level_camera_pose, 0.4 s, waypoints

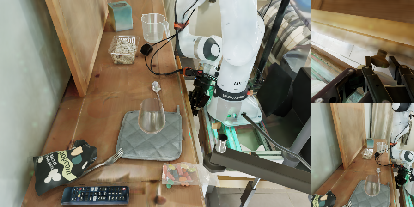R 172 737 768, -31 72 -62, -41 49 77, 32. Camera 610, 0 67 75, 100 0 0
R543684442469572438459549577032

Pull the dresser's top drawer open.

R543684443467572439461548578000
